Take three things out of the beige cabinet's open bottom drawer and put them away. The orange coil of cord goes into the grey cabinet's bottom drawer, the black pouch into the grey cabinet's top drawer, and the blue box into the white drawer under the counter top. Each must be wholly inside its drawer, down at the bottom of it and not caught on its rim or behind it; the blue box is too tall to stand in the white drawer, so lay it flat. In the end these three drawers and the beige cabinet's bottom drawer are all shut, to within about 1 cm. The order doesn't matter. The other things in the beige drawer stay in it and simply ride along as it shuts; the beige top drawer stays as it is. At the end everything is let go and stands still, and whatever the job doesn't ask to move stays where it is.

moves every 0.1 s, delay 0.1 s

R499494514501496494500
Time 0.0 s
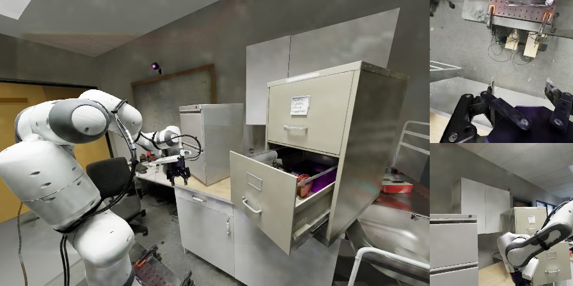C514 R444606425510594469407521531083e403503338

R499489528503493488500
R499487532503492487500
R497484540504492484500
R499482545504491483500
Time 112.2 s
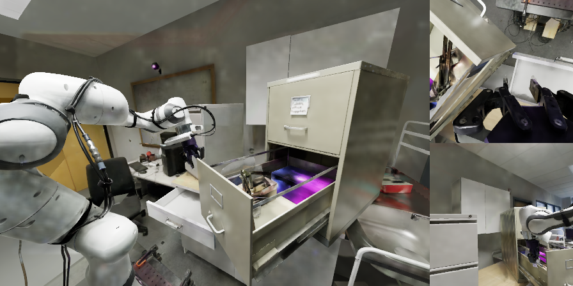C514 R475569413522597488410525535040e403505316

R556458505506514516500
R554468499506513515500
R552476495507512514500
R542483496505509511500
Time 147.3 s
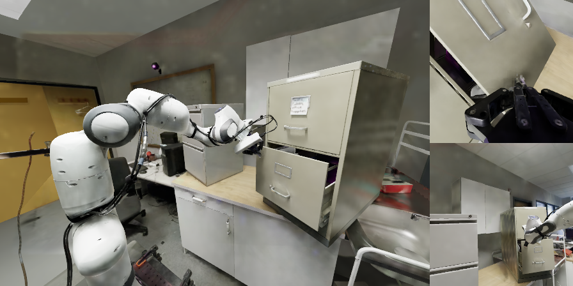C514 R562565434563574525422557527000e427506350

R554497523499495491500
R552497522500495492500
R548497521500495492500
R544497518500496492500
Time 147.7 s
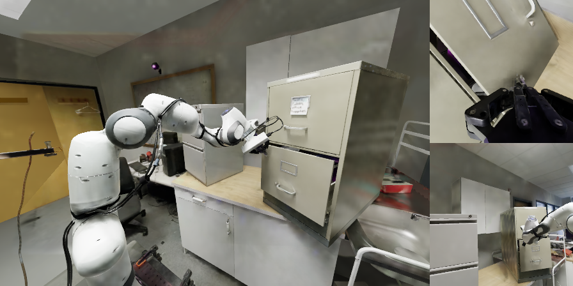C514 R572565439565571527424560526000e434510356

R537497514499496493500
R531497511499497494500
R527497509499497495500
R525497508499498496500
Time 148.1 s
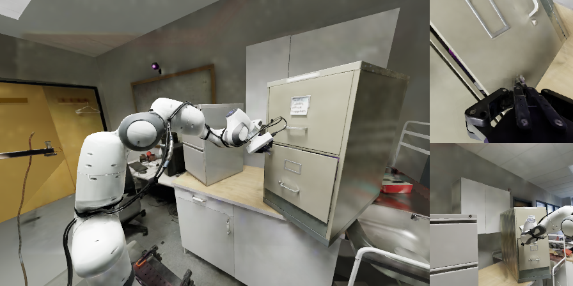C514 R578565442567569529425562525000e439513360

R524497508499498496500
R524497508499498496500
R524497507499498496500
R524497507499498497500
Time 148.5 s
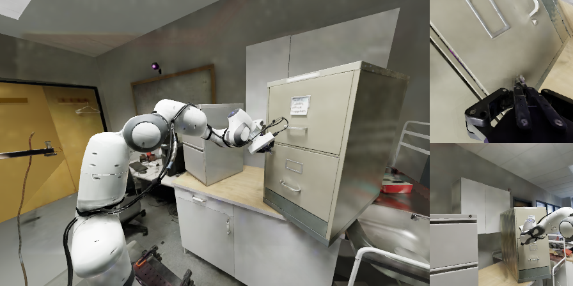C514 R581565444567568529426562525000e441514361

R523497507498498497500
R521497506498498497500
R521497506499498496500
R521497506499498496500
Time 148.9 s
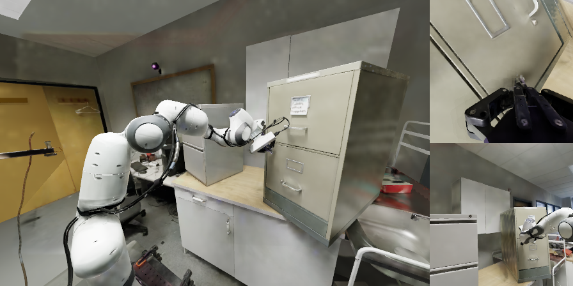C514 R581565444566569529425562524000e442515362

R521497506499498496500
R521497506499498495500
R521497506499498495500
R521497506499498495500
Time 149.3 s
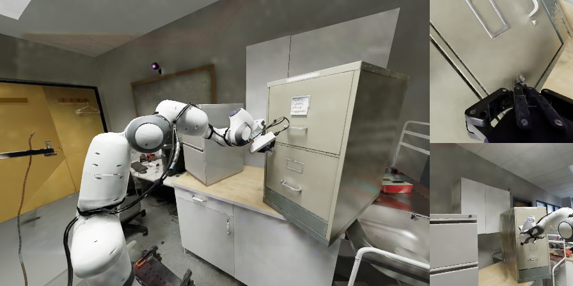C514 R581565444566569529425561524000e442515361

R521497506499498495500
R507497500499498495500
R493497494499498495500
R479497488499498495500
R477497487499499496500
R464497481499499498540
R454496478499499500540
